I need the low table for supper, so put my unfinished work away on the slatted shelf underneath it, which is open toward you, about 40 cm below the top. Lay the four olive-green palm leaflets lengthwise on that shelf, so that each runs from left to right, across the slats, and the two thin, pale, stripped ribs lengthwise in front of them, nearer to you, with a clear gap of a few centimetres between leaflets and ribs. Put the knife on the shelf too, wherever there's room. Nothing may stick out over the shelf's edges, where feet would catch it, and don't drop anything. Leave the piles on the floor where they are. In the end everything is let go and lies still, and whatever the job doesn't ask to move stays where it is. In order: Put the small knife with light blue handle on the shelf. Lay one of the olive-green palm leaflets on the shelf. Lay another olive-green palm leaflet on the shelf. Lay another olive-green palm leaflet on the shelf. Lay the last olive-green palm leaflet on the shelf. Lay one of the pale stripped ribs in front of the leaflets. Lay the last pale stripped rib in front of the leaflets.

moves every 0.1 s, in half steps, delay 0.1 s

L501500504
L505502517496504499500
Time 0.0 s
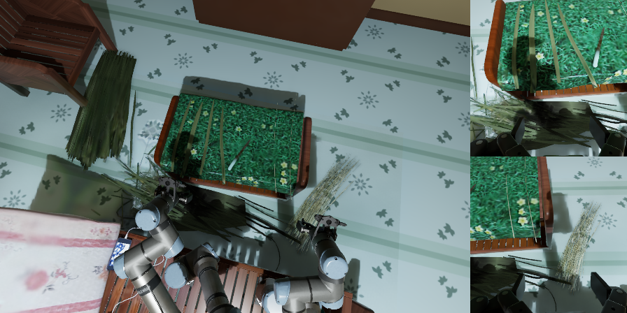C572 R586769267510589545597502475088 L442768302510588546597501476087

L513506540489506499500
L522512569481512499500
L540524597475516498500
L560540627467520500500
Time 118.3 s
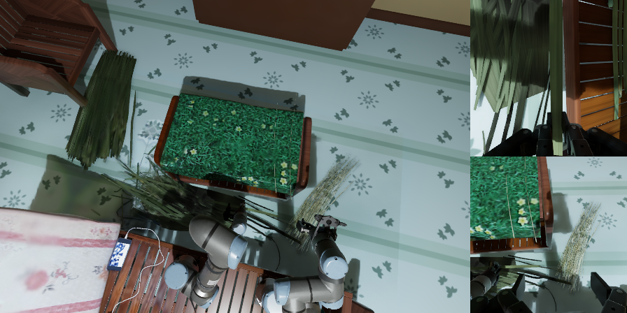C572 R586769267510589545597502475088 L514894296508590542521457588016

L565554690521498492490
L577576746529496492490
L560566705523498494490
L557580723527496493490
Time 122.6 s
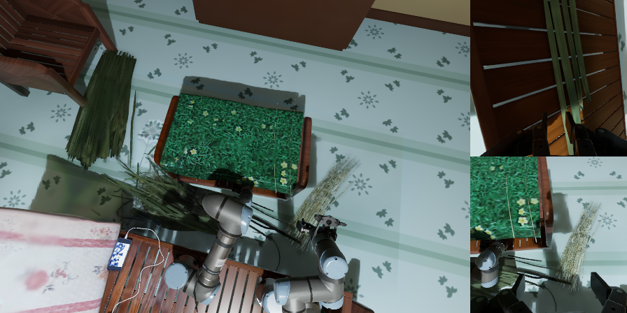C572 R586769267510589545597502475088 L525909343511579560533440573028

L434430298483552538500
L437440314484546533500
L444452343486538526500
L460466387491528519500
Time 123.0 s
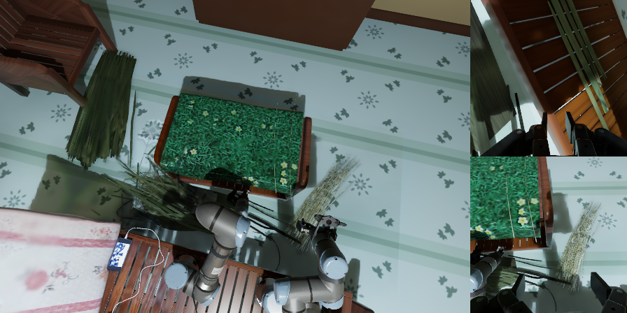C572 R586769267510589545597502475088 L517900319510585552557453567028

L475480428495518512500
L485490460498510507500
L492496479
L497498490
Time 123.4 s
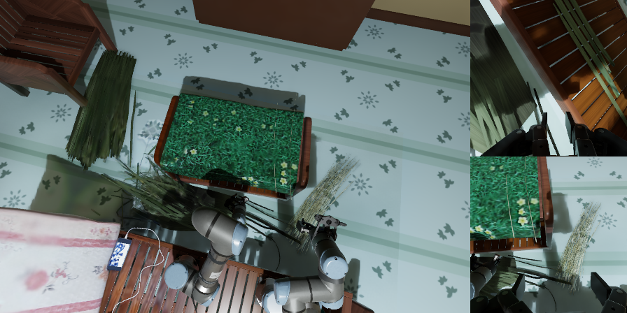C572 R586769267510589545597502475088 L513897308509587548566459563028

L499500496
hold
hold
hold
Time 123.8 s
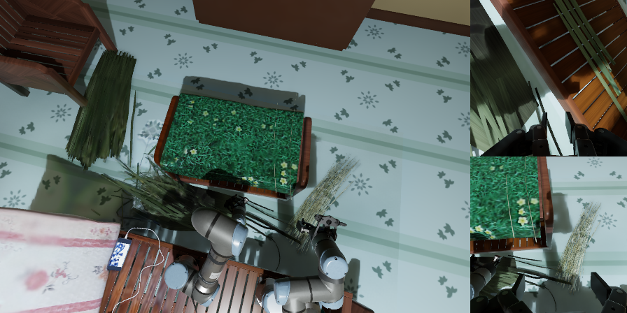C572 R586769267510589545597502475088 L513897307509587548567459562028

hold
L498494501498502501500
L492480502497508505500
L480456503493518512500
L465430501489530520500
L449406495486540526500
L436386484483550529500
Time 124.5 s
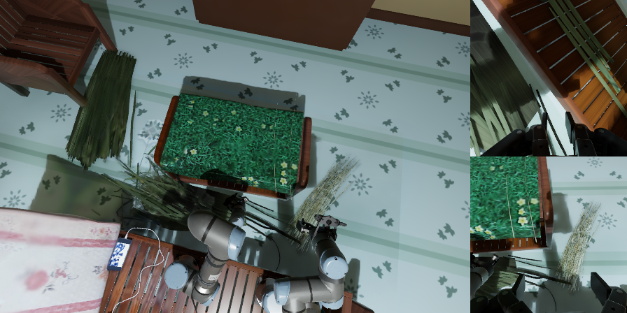C572 R586769267510589545597502475088 L511892307508589546573464558028

L423374468480558532500
L417372452479564530500
L414376434477566529500
L416386423478564525500
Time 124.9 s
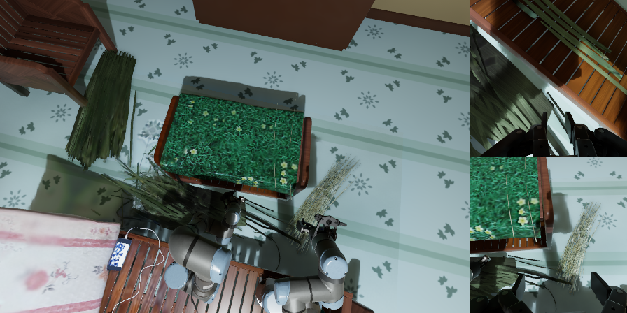C572 R586769267510589545597502475088 L502878305505593537588478542028

L423404419478558520500
L436422424484548517500
L453446438487536512500
L470466458491524506500
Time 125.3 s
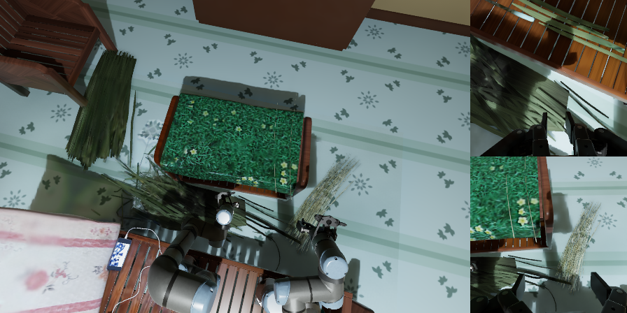C572 R586769267510589545597502475088 L493865296504596528597490520028

L483482474495514503500
L490492486496508501500
L496496493
L497498497
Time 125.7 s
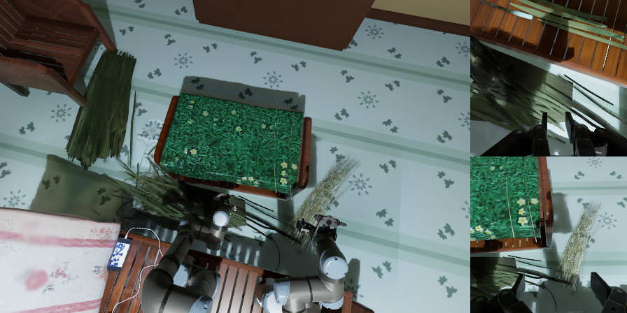C572 R586769267510589545597502475088 L490862292504597525599492513028

hold
hold
hold
hold
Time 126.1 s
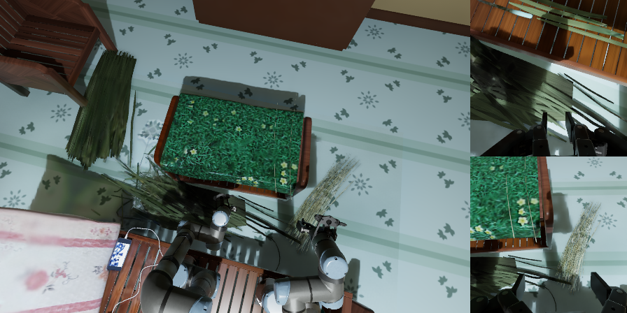C572 R586769267510589545597502475088 L490862292505597524599492512028

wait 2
L500496506
L491480521502502499500
L478456543502506499500
L461422570504510499500
L440388592505514497500
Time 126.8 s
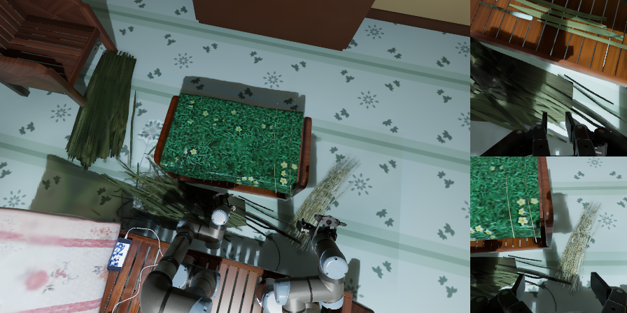C572 R586769267510589545597502475088 L489860294505597525599492511028

L416352607507518496500
L393318611512522497500
L370286604514524498500
L394326576512520499500
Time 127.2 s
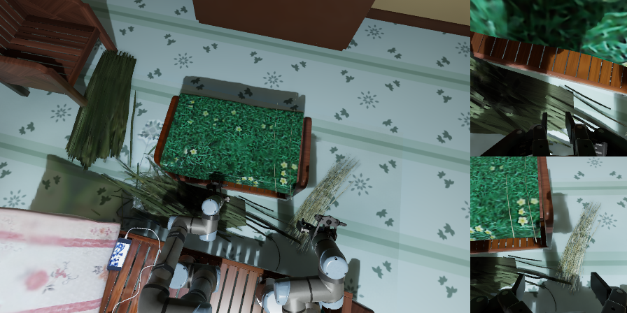C572 R586769267510589545597502475088 L480844306508596527599491504028

L381308558515520500500
L373294538517522502500
L362268518519524503500
L390312506516520504500
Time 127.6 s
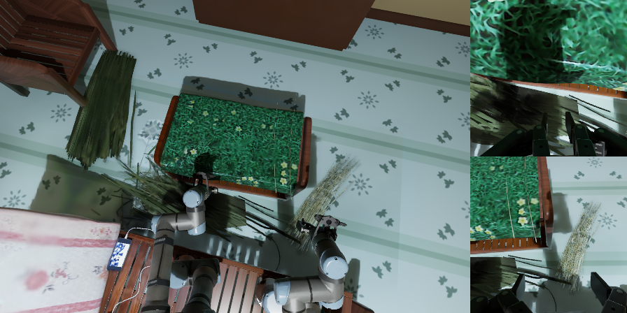C572 R586769267510589545597502475088 L466821314511594531599490495028

L393304485518520506500
L400304466520520507500
L406298450521520509500
L419302437521520511500
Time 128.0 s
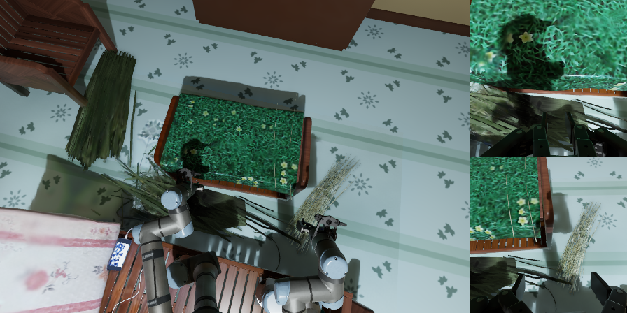C572 R586769267510589545597502475088 L452797313512592537599493485028

L437322432520518511500
L456354435518514512500
L472392447513510509500
L485430465510506506500
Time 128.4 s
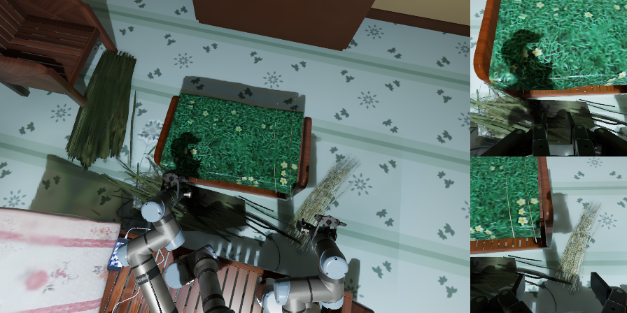C572 R586769267510589545597502475088 L443775306511589544597499478028

L492460479505504503500
L496478491
L499488496
L499494498
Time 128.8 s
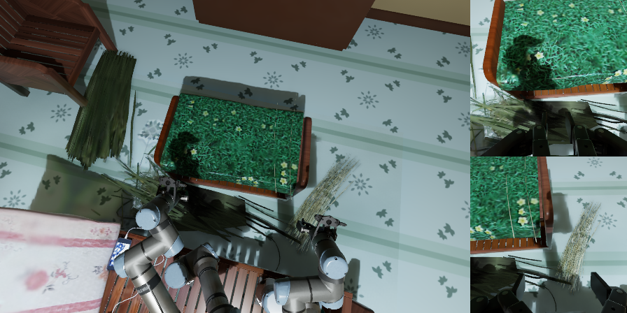C572 R586769267510589545597502475088 L442769303511588546597501476028

L499496498
hold
hold
hold
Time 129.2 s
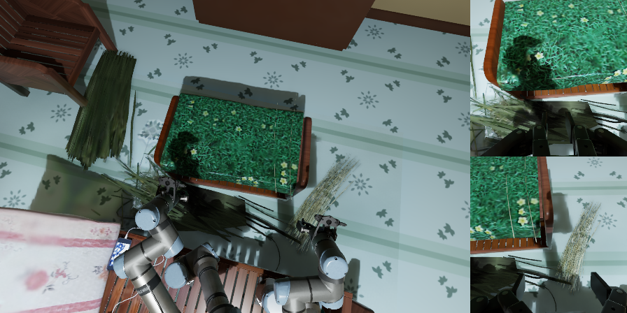C572 R586769267510589545597502475088 L442769302511588546597501475028

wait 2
R499498504
R497492519498500501500
R495482545494498500500
R493472574490498501500
R489464608485496500500
R488462642482494501500
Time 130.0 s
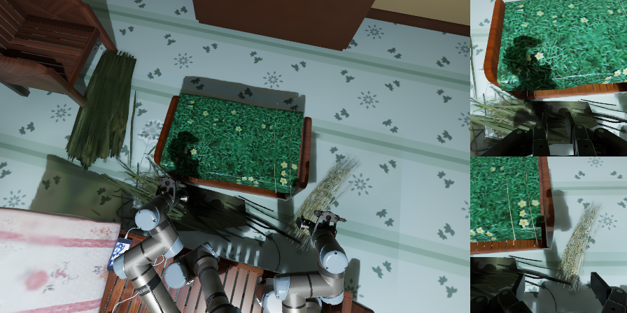C572 R585767271510590543597501476088 L442768302511588546597501475028

R486468675478494502500
R486480704474492503500
R485500732472492503500
R486524752470492504500
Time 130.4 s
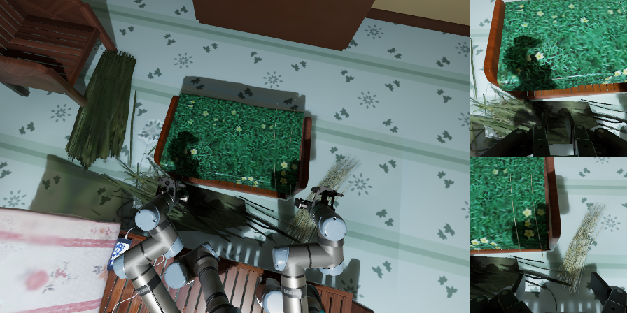C572 R583762291508593535598500478088 L442768302511588546597501475028

R490528697476494502500
R492550705476494502500
R494576713476494502500
R494604729472494505500
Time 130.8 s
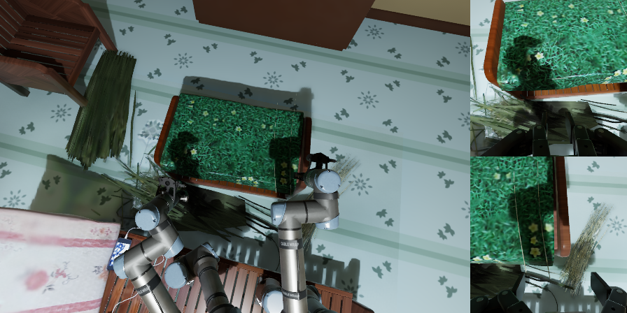C572 R582765317506597525598499481088 L442769302511588546597501475028

R497592683478494504500
R497614685478494504500
R500632680478494504500
R500654682476494504500
